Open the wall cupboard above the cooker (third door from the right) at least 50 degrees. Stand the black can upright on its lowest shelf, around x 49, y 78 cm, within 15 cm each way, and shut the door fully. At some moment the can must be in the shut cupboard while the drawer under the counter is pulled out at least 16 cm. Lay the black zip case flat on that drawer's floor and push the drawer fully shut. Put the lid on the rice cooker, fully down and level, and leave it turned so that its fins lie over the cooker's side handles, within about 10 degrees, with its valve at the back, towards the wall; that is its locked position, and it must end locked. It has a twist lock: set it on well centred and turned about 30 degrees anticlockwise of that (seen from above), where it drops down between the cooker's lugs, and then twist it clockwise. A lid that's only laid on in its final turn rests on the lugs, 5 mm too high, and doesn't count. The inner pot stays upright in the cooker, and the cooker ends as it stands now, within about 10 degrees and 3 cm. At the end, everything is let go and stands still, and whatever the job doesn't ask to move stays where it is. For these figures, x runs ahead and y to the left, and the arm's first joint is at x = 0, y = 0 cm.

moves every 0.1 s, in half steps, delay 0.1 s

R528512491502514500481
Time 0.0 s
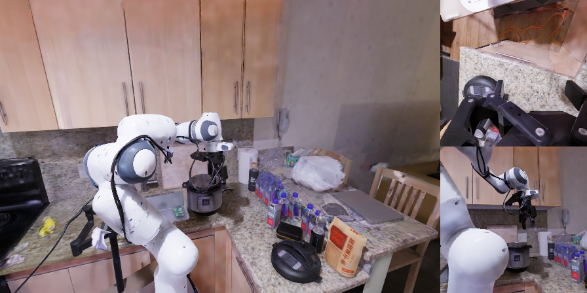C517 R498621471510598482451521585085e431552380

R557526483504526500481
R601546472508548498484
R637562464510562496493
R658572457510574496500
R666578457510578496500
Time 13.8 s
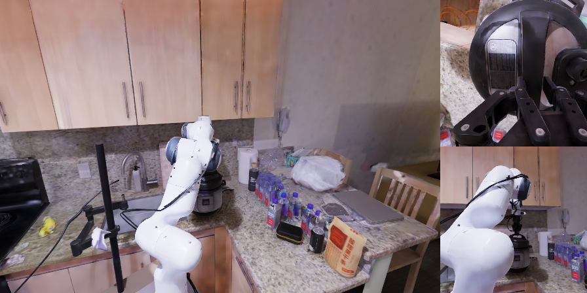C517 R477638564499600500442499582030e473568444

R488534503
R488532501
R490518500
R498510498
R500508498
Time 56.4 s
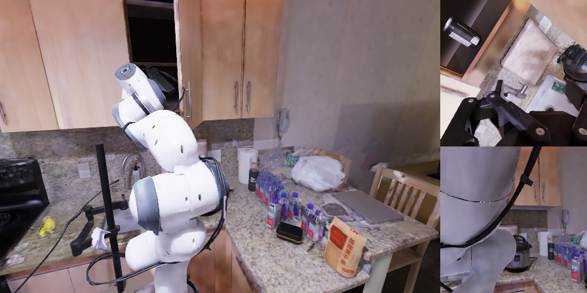C517 R427533503505547588567564462085e477561353

R507494514500506510500
R507492514500506510500
R505490514500504508500
R501490512502502506500
R497488512
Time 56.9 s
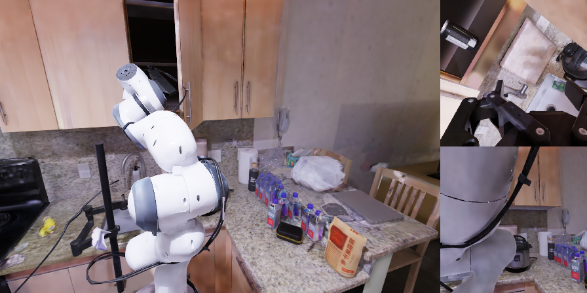C517 R429534503506548588564566460085e476561353

R494488510
R494490508
R496494506
R498496504
hold
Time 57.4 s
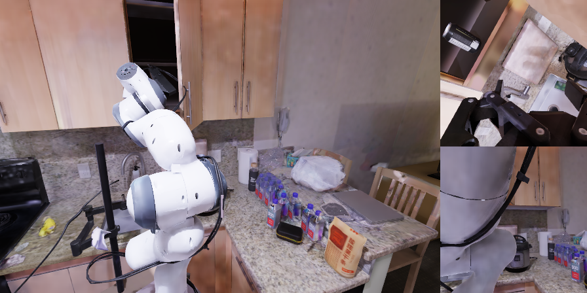C517 R428533504505547588563567461085e475560354

hold
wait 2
R517516475490498508500
R532530451483496517500
R562548413471492531500
R583562378464488540500
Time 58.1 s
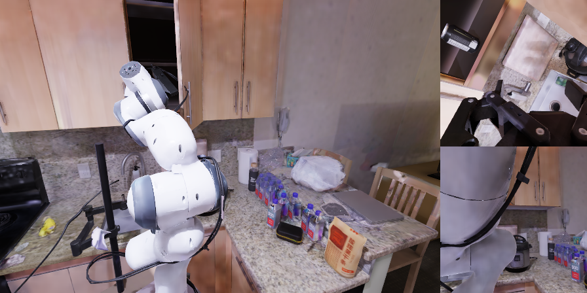C517 R430534503502550586559569458085e477561353

R613556373466488548500
R633546382470488553500
R650524415482494555500
R656506445490496554500
R653492473498498552500
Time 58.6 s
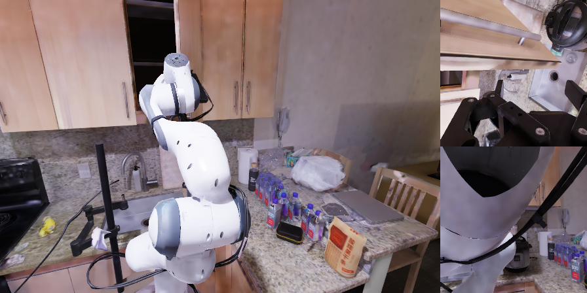C517 R456537487483560578533578447085e489573344

R650480491502498550500
R614480543514484545500
R580480593528472543500
R512496640539458528500
R457512666545450516500
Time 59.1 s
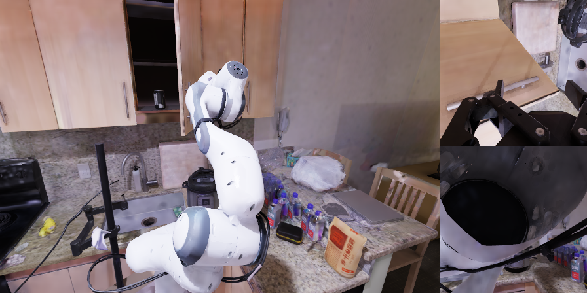C517 R484531491466543583507590456085e501582346

R413522664544448506500
R391526653544450502500
R383522605532464499500
R379518563522476497500
R379514527512488495500
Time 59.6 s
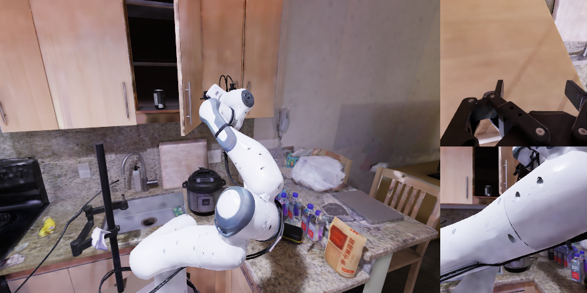C517 R473532520443519580507598482085e518584368

R384514513506498494500
R375518518502508492500
R361522528498516494500
R348526543496520492500
R332530555494522490500
